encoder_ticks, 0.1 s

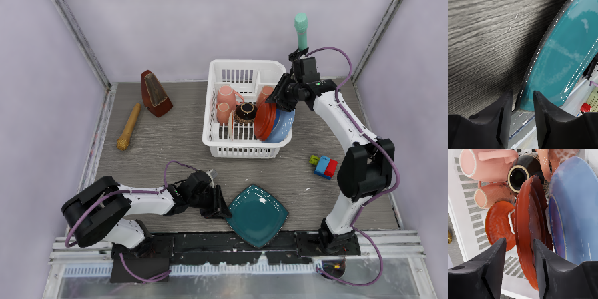R joints 13 101 92 -37 -10 42, 443 -143 211, 62 32 -72, -22 -80 -55, 32. L joints -52 81 21 9 19 -62, 105 27 22, 10 -68 -73, 2 -73 68, 25. Camera -176 16 958, 50 1 -87, -1 -100 -2
2200,3201,3092,1629,1938,2528,32,1455,2967,2288,2155,2267,1338,25

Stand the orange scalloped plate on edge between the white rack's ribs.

2172,3191,3199,1531,1906,2552,32,1458,2970,2284,2162,2265,1336,12
